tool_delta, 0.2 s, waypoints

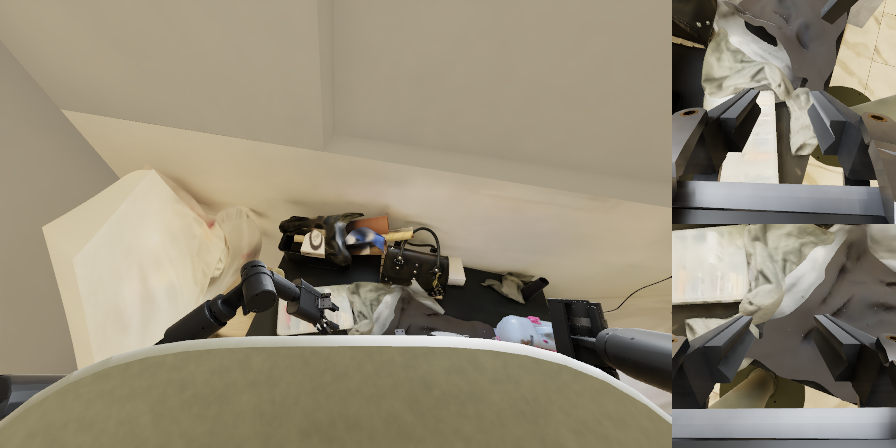R 168 789 205, -9 88 47, 99 6 9, 53. L -4 743 261, 53 85 1, 1 0 -100, 44. Base. Camera 982, 0 75 66, 100 0 0

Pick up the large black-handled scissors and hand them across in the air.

R500500500500500500501 L500500500500500500501 B496493489
